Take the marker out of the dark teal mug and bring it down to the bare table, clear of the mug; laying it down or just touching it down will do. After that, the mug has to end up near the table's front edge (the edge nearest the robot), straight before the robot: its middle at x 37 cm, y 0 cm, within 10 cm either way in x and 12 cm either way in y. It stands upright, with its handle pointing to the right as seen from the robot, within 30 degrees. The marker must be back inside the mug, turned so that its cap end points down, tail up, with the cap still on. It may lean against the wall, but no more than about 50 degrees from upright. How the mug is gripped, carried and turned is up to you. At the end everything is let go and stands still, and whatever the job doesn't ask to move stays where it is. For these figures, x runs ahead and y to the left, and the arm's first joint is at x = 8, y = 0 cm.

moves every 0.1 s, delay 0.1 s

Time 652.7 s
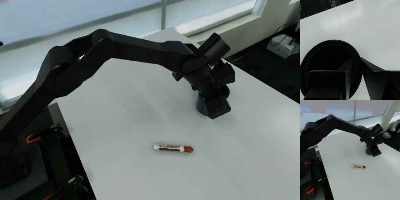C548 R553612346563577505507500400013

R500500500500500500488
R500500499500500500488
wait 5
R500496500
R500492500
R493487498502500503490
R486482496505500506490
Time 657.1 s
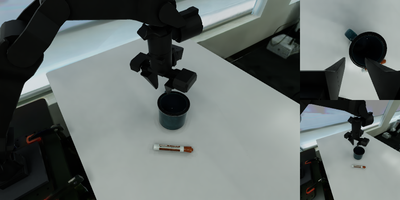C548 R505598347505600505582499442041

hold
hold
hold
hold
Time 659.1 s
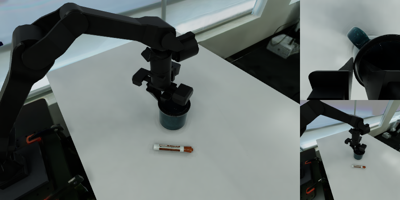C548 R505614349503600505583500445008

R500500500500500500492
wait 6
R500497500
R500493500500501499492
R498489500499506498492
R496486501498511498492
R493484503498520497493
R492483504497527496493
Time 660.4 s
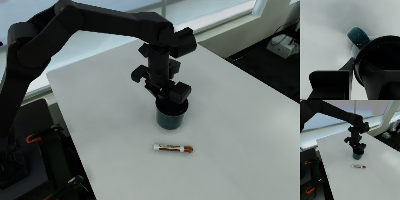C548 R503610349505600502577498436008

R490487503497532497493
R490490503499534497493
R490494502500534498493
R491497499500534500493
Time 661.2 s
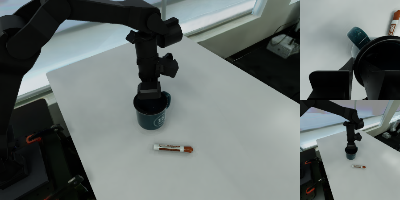C548 R495606349505599491496491401008

R490498493501534500493
R490498491501534500493
R489499489501534500493
R488499488501534500493
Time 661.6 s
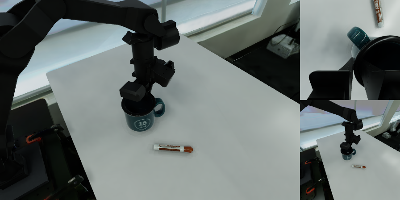C548 R491606346500599489445491417008

R487499487501534500493
R486499487500534500493
R485499486501534500493
R484499485501534501493
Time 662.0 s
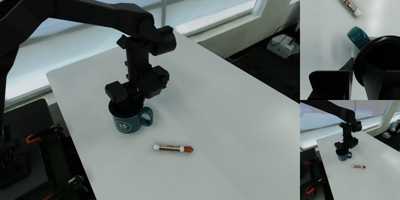C548 R486606341496599489416491446008

R482501484501534501493
R482501485501534500493
R480505485500532500493
R481508486500530500493
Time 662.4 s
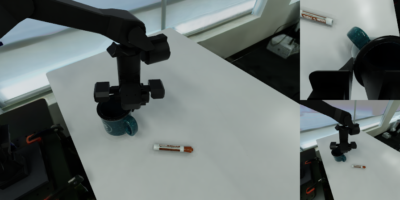C548 R479607335492599492401491491008

R485511490501523500493
R490513493501517500493
R496511497501508499493
R498510499
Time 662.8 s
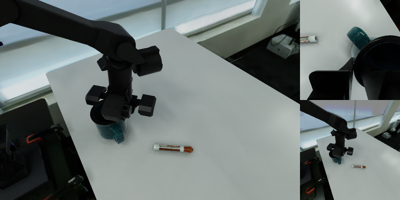C548 R474612330491599495403492522008

R500505500
R500503500
hold
hold
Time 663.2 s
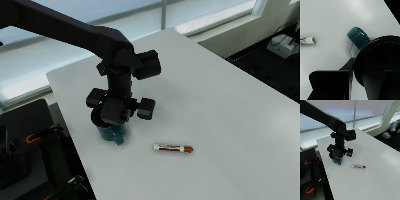C548 R473614330491599495403493522008

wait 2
R500500500500500501527
R500500500500500501527
R501499501500500500523
R500499501
hold
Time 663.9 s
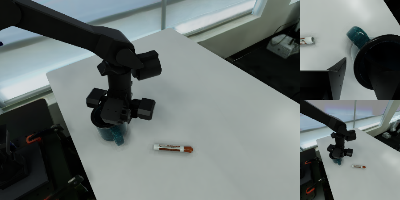C548 R473614331491599495403492522035

hold
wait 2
R501495500
R501491500
R503479499500497499500
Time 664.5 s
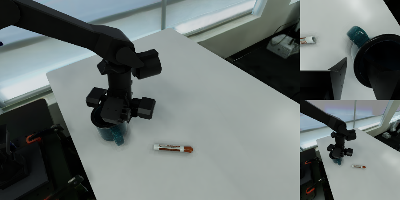C548 R474612331491599495403492522034

R505471499500494498500
R509469497501484495500
R511471494502477492500
R513481491501471490500
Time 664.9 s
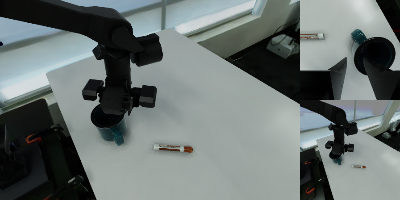C548 R476601329497600496400497502034

R514489489499468489500
R515502488497466489500
R515509489496466489500
R515515489494466489505
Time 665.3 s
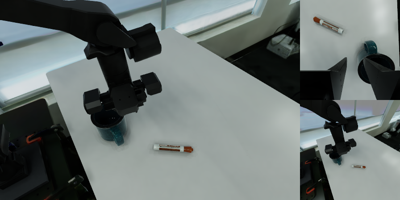C548 R482600325513599497410510457034

R515517489493467488505
R515518489491468488500
R515518489490468488500
R515518489487468488500
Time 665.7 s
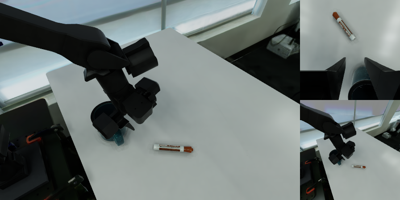C548 R487606321528596497436516425038

R515518489486469488500
R514516489485471490500
R513515490485474491500
R509510493489482493500
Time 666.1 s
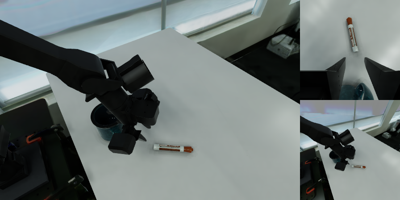C548 R494614316545589495480505402038

R506508496493489495500
R503503498497495498500
R500502498
R500500499
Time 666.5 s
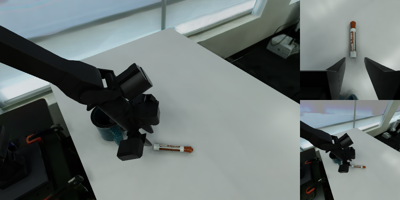C548 R495616315549587495491499400038

hold
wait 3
R503505501
R505510501
R511517500500501500500
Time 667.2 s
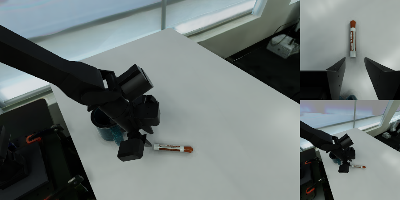C548 R496617315549587495491499400038

R515523500
R515523500
R512520499
R508513498500501499493
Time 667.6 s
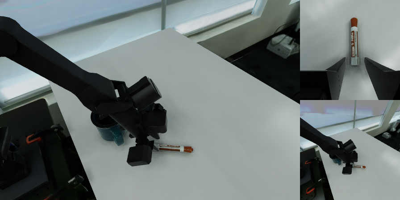C548 R501625315549587495489500401038

R505508499500501499493
R503503500500500500476
R500502500500500501479
R500500500500500500490
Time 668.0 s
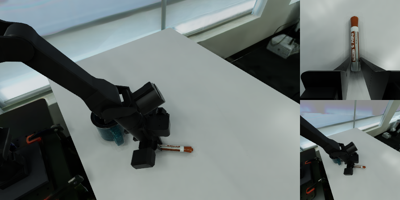C548 R503628315549587494489500401014

hold
hold
hold
R500500499500500500504
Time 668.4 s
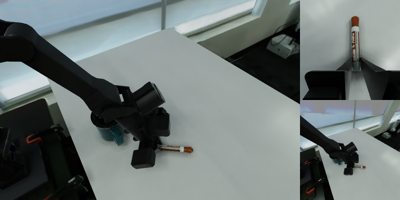C548 R503628315549587494489500401014

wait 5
R499494501
R499488501
R491477504502500503500
R482467508504501506500
R468462516508502510500
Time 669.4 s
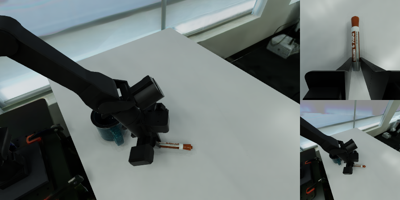C548 R500622315547588495489501401014

R458462521510503514500
R452462523510505517500
R450462524509505518500
R449461525507506518500
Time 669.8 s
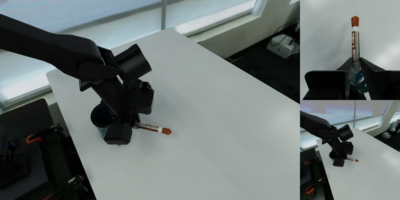C548 R484606324528596505482510402014

R449460525506507518500
R448464525505507519500
R448469524503508519500
R448481525500509520500
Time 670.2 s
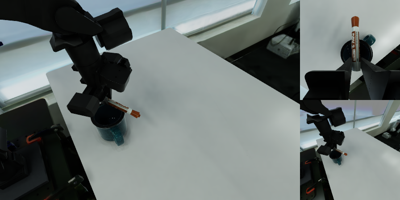C548 R461589335501599510469510406014

R449490525499509519500
R462498517498507515500
R475501512499505510500
R489501505499503504500
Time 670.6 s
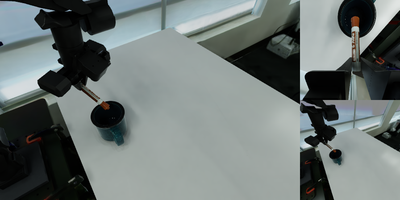C548 R446587342483598509458501409014

R497500502
hold
hold
hold
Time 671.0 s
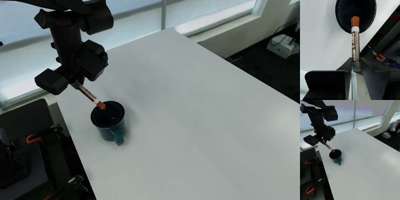C548 R444587343481598508456499410014

hold
R503504498501499502500
R505508495502500504500
R511518492504500508500
R515525491505500511500
R518528490506500512500
